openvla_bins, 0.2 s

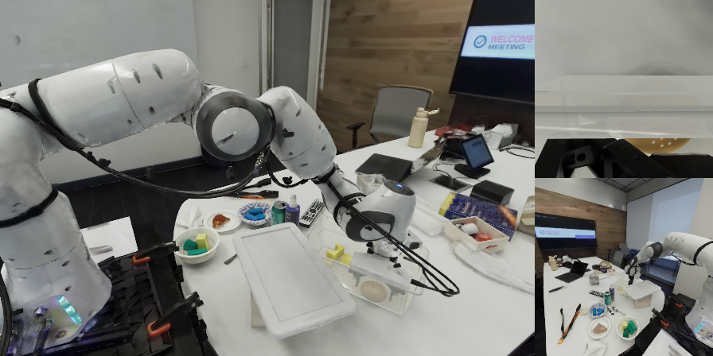R 303 328 793, 0 90 44, -84 -24 48, 88. Camera 655, 0 -90 -45

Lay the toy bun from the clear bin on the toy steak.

128 128 128 128 128 128 243
